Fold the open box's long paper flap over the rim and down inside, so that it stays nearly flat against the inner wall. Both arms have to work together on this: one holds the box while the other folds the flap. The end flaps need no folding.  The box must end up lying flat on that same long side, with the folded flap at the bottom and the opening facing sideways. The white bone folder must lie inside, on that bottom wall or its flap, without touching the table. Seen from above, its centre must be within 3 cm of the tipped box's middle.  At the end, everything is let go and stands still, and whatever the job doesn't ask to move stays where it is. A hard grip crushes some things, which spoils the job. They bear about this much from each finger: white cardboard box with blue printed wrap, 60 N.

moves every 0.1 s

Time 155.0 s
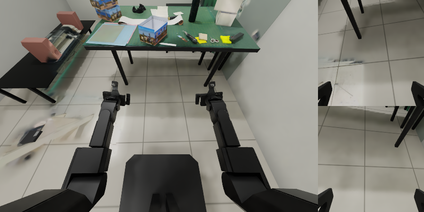C559 R575631350510555583599484498099e580606233 L438630350491555583599517499099e431605233

R496491503498499502460 L505489504498501498460 B500500498
R493482507496498503460 L511477509495503496460
R487461517496495505460 L517454520494506492460
R483443526496494508479 L521434530495507490460
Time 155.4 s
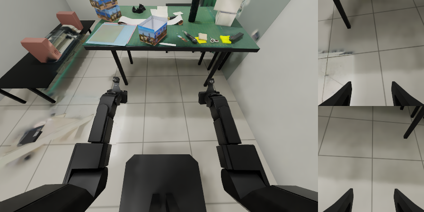C559 R569627350502565576600492504047e580605237 L444625351501567574599507492042e431604239

R484433530497494508495 L517425532496506491473
R485436527496494507500 L517430529495506491488
R487441524495495507500 L519435526494506491500
R486442524494495508500 L521437526493506490500
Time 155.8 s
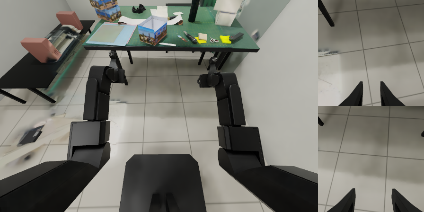C559 R562606358487574567599505513044e580601254 L450600360516575564598492484021e431598259

R484441525494495508500 L523437527492506489500
R482442525495495509500 L526439527491506489500
R479447524493494510500 L526443526491506488500e477452555
R481452523491494509500e509465549 L525445525490507488500e449433552
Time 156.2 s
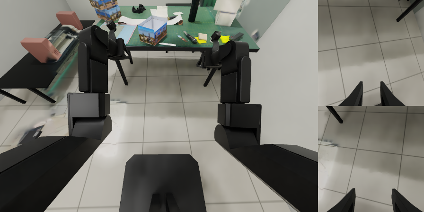C559 R554584366471577556596522520044e580591273 L464576369540576551592467477021e431585280

R482450524492495509500e545445549 L507461519492506501500
R486452523492494504500 L497469517493502501500
R502470516495497497500 L506488508495502499500e483469515
R500484511497499500500e518470516 L501502503498501504500
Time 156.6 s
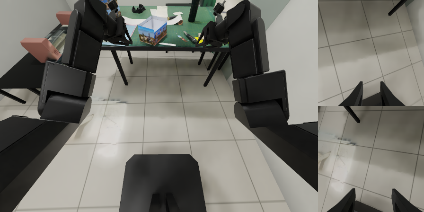C559 R548566372459578548591533525044e592573288 L467565374544578544590464475021e418567291

R499498504497499500500e516481507 L492503500
R506502504497501498500 L494501501e484486500
R505492506 L498501501e482483501
R501487507500500500500e511480508 L493500500500500504500
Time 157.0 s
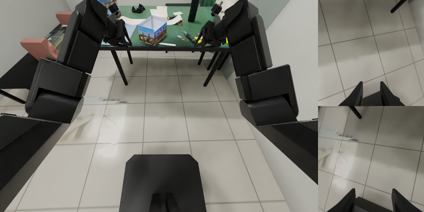C559 R546567373457579544590535525044e595568289 L465567374542580543591466476021e414563290

R501491506e515478507 L497495501
R508496505500501497500 L502498500e491489501
R507499503 L502499501e491489501
R504499503 L497501500
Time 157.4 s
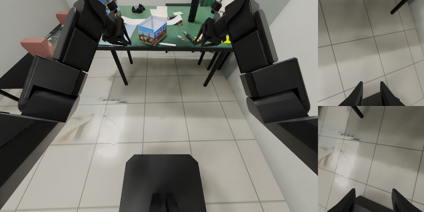C559 R546566373457580543590535525044e598564291 L465565375542579544591465476021e412561291

R504499503 L498501500
R504499503 L501502499
R503498502 L501502499
R503497502
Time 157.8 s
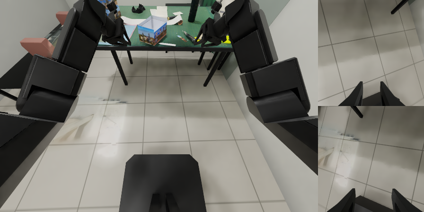C559 R547566373458580543590535525044e598564291 L464566375542580543591465476021e411561291

R502498501
R502499501
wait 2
B505501500
B510502500
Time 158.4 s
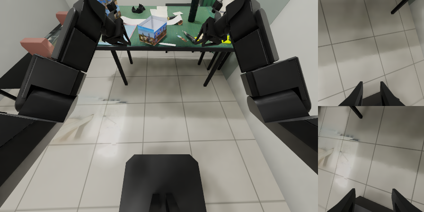C559 R547565374458580543591535524044e599564291 L464566375542580543591465476021e411560291

B514503500
B518504500
B520505500
B521505500
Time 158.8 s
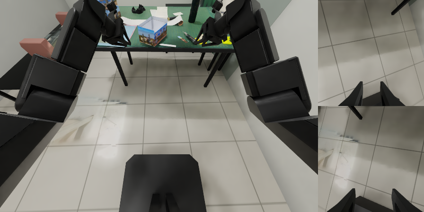C560 R544565373457580543590535525044e597563290 L461566373542580544591465477021e409560288

B521506500
B521506500
B520506500
B520506500
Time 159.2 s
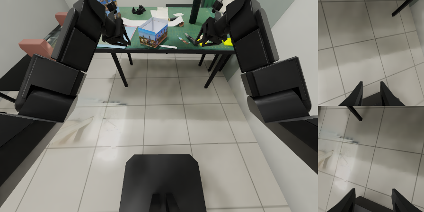C558 R549567376458580543591535525044e601565293 L466567376542580544591465477021e413562292

B520505500
B520505500
B521505500
B521505500
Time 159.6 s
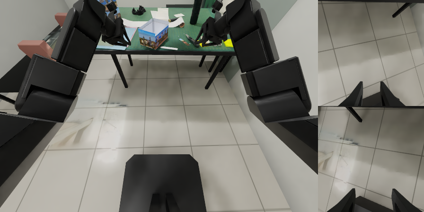C559 R545565374458580543590535525044e597564291 L462566374542580544591465477021e409560290

B521506500
B520506500
B520506500
B520506500
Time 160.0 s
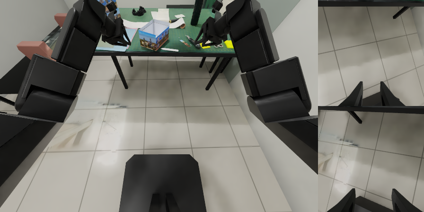C560 R547567374458580543591535524044e598565290 L464567375542580543591465476021e411562291

B520505500
B521505500
B521505500
B521505500
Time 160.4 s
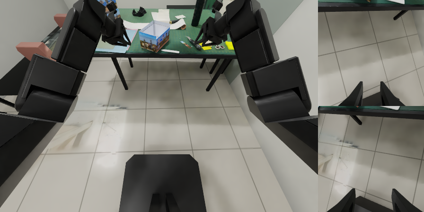C560 R547564372458580543591535524044e598563289 L464565373542580543591465476021e411559289

B521506500
B520506500
B520506500
B520506500
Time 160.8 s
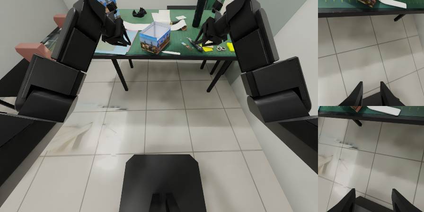C559 R547565373458580543591535524044e599563290 L465565374542580543591465476021e411560290

B520505500
B520505500
B521505500
B521506500
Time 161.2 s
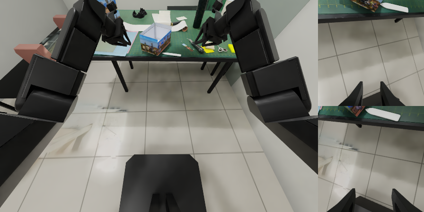C560 R546567374458580543590535525044e598565291 L463567374542580544591465477021e410562290

B521506500
B521506500
B520506500
B520505500
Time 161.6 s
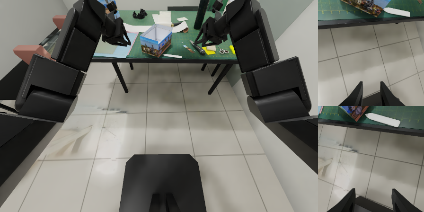C560 R548567376458580543591535524044e600566293 L465568377542580543591465476021e412563292

B520505500
B520505500
B520506500
B521506500
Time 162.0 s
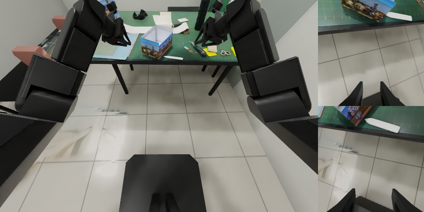C559 R545566376457580543590535525044e597564294 L462566376542580544591465477021e410561292

B521506500
B521506500
B521505500
B520505500
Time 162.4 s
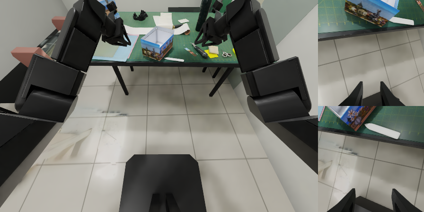C560 R549566371458580543591535524044e601564288 L467566372542580543590465476021e413561288

B520505500
B520505500
B520506500
B520506500
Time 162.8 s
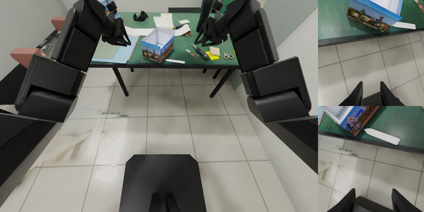C560 R548566373458580544591535523044e598564290 L465566375543580543590465475021e410561292

B521506500
B521506500
B521505500
B521505500
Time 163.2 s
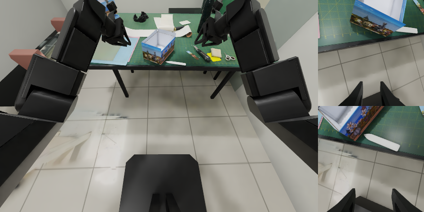C559 R548565375458580543591535525044e600564292 L466566376542580544591465477021e413561291

B520505500
B520506500
B520506500
B520506500
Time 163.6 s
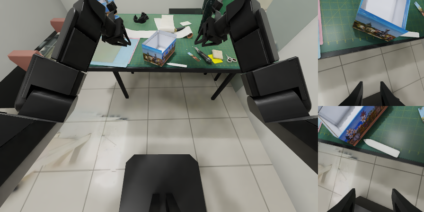C559 R548568378458580543591535524044e600567295 L466569379542580543590465476021e412563295

B521506500
B521505500
B521505500
B521505500
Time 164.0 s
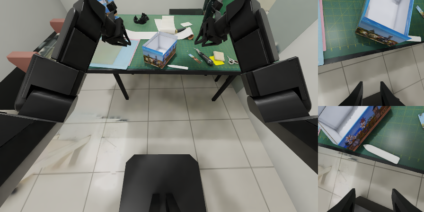C559 R546563377458580543590535525044e598562294 L463564377542580544591465477021e410558293

B520506500
B520506500
B520506500
B520506500
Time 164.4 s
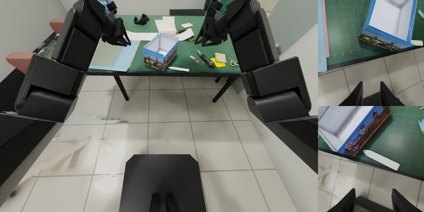C559 R549564375458580543591535524044e600562292 L466564376542580543591465476021e413559291

B521505500
B521505500
B521505500
B520505500
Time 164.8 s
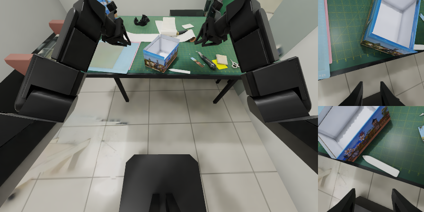C559 R547564375458580543590535525044e599562292 L464564375542580544591465477021e411559291

B520506500
B520506500
B520506500
B521506500
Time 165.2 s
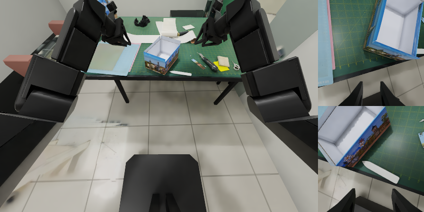C560 R548566374458580543591535525044e600564291 L465566374542580544591465477021e412561290

B521505500
B521505500
B521505500
B520506500
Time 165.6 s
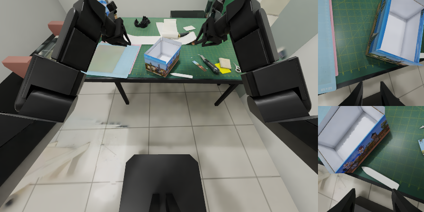C559 R544562374458580544591535524044e595561291 L461563375542580543590465476021e408557291

B520506500
B520506500
B520506500
B520505500
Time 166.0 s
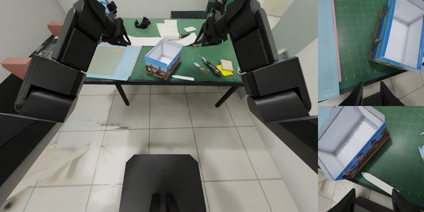C559 R546566373458580543590535525044e598564290 L464567374542580544591465477021e411561289

B521505500
B521505500
B521505500
B521506500
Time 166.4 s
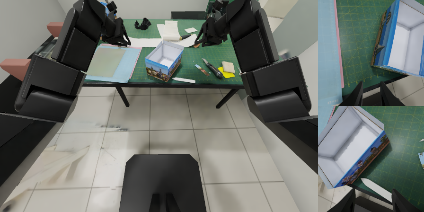C560 R545566375458580544591535524044e596565292 L462567376542580543590465476021e409561292

B520506500
B520506500
B520506500
B520506500
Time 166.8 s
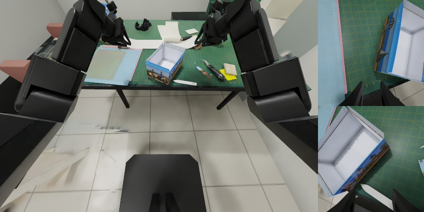C560 R547566373458580543590535525044e599565290 L464567373542580544591465477021e411562289

B521505500
B521505500
B521505500
B521505500
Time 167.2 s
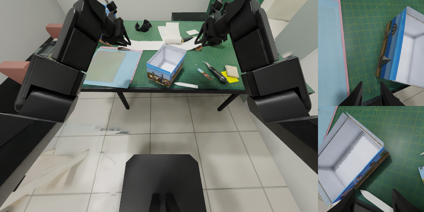C559 R546568370458580544591535524044e597566287 L463569371542580543590465476021e409563287

B515505500
B510504500
B506503500
hold
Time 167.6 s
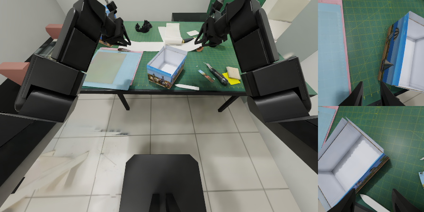C559 R547566373458580543591535524044e599564289 L465567374542580543590465476021e411561290

hold
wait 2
R497503499499503498500 L507503505500502502500
R494505498498507497500 L513506510500504504500
R486507495498510496500 L521509518500506507500e510478519
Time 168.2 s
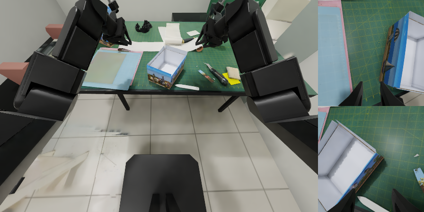C559 R549567373463581545593533516044e598564290 L465567375541580543591467473021e411560291

R477506492498510495500e495489510 L530514523499508508500e517474524
R476506492498506496500e501484510 L527513517498507507500
R484504494499506493500 L527514518498506506500
R492502496499512494500 L528516520499508508500
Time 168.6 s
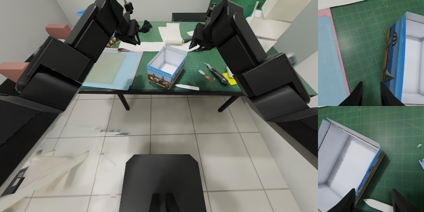C559 R544571371478586546596526496044e595560294 L475571383537584539590478463021e418551299

R487503495498509496500 L525513519499506507500e524478520
R476505493498506496500e490482515 L526512519499506507500e527476520
R481505495498509495500e491476517 L523514519499507508500
R486502496499507493500 L522514518498504507500
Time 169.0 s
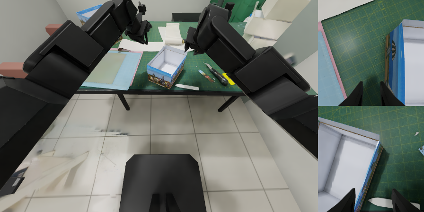C559 R538574369490589545596520482044e591554299 L484575391533587536588486454021e428543306

R488506496498511494500 L522513513498504506500
R483511494496512495500 L517511512499504505500
R483508496497507495500 L511508509499502504500
R488505498498506496500 L506505504
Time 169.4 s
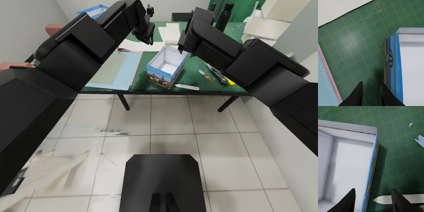C559 R534576368502590543593514466044e585546304 L489577395530589534586490451021e436538310

R492506498497508496500 L503503501
R490507497497507495500e483477512 L504502500
R489503498499505496500 L504501500
R492502499499503497500 L505501500
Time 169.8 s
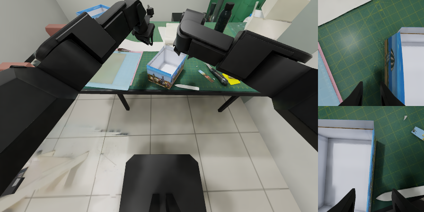C559 R532578367510591540590509457044e580540308 L489578395529589534587490451021e437538310

R494505498498504498500 L505501500
R493521498499506497500 L506500499e502492501
R493513499499503498500 L505500499e501490501
R493507496
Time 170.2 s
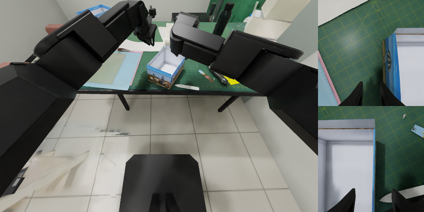C559 R530579367514591540587507452044e575539309 L491578395529590534586491450021e437536310

R499496496 L496499501
R499507496498502499500 L496500500
R498505496e494500497 L496500498
R496504493497501500500 L498500497
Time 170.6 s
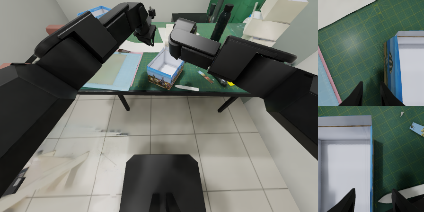C560 R530583363516591538587505452044e576540305 L490578391529589536587492451021e438535305

R496491496e498489499 L499500497
R497489497e499489500 L498501497
R497493497e499491500 L499500497
R497497497e499495500 L500499498
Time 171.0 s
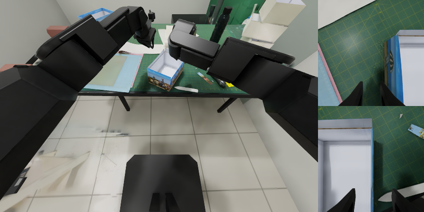C560 R529585366517591539587505450044e573543307 L489583394529589535586492450021e436539309

R497500497
R498502496 L501502498
R498502497 L501503498
R497500497 L501502498
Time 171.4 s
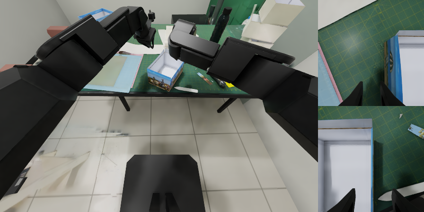C560 R529585365517591539587505450044e573543307 L489583394529589535586492450021e436539309

R497502497 L501503498
R497503497 L501504498
R497503497 L501504498
R497503497 L501504498
R497503497 L501504498
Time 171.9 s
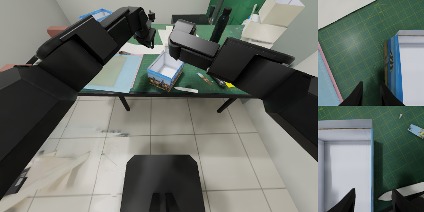C560 R529585365517591538587505450044e573543307 L489584394528589535586492450021e436539309

R497503497 L501503498
R498503497 L501502499
R499503497
R499502498
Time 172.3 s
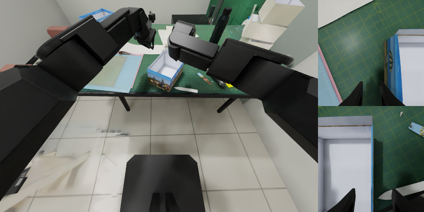C560 R528586365517591538587505451044e573544307 L489584394529589534586492450021e437539309

hold
hold
hold
hold
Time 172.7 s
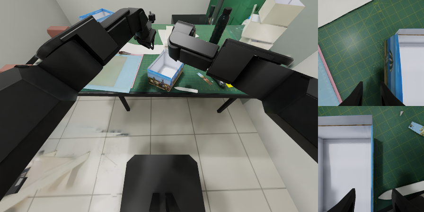C560 R528586365516591538587505450044e573544307 L489584394529590534586491450021e437539309

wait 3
R499506500496499500500 L500502499500500502500
R497512500492499501500 L501505497499499505500
R498524501491500501500 L503511496499499508500
R501528502493500500500 L507512495499500508500
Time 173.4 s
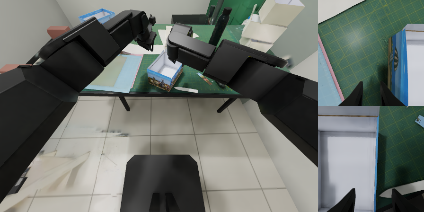C560 R526591365514594531588502453044e571546307 L488588393522592533588496453021e438539309

R503524499494501500500e496502500 L508509495499501505500
R504519500497501499500e498499500 L504508498500500503500
R507510505502500497500 L499507500
R505509505 L499508500
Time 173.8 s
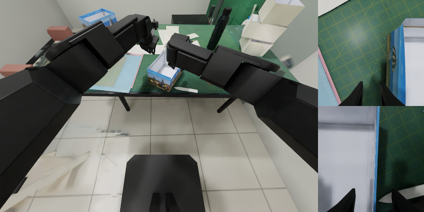C560 R527599365514595527588501453044e569549306 L490591392520592533588498453021e440540309

R502512501 L501507500
R502513499 L501505500
R502509500e498499500 L502503500
R503506502e499497501 L502502500
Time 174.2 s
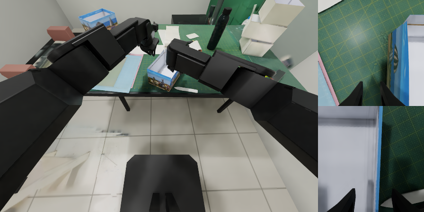C560 R526604364512596526588501453044e569552305 L490593392519593533588498453021e441541309

R504502504 L501502500
R505503504 L501503500
R503504503 L501503500
R502504501
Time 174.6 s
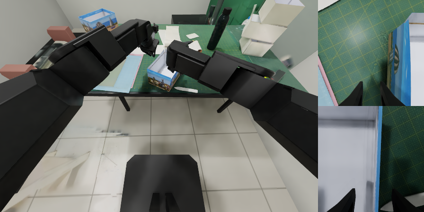C560 R526606365514595527588501453044e569553305 L490595392519593532588498453021e441541309

R502502500
R503499502 L501498500
R503499502
R503499502 L502498500
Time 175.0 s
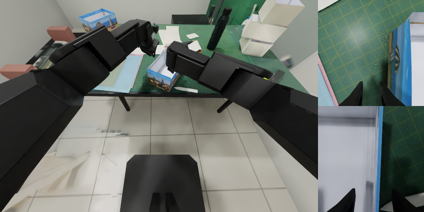C560 R526606364514596526588501453044e568553305 L490595392519593533588499453021e441542309

R503499502 L502499500
R502499501 L502498500
R502498501
R502499501
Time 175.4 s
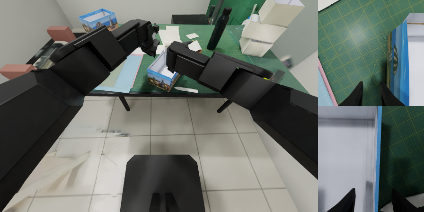C560 R527606365514595526588500452044e568553305 L491595392519593533588499453021e441542309

R501499501
R501499501
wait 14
R500498500500500500494
R500498500500500500494
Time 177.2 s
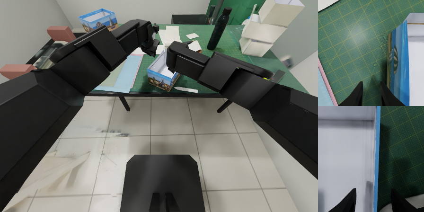C560 R527606365514595527588500452040e568553305 L491595392519593533588499453021e441542309

R500498500500500500488
R500498500500500500488
R500499500500500500488
R500499500500500500488
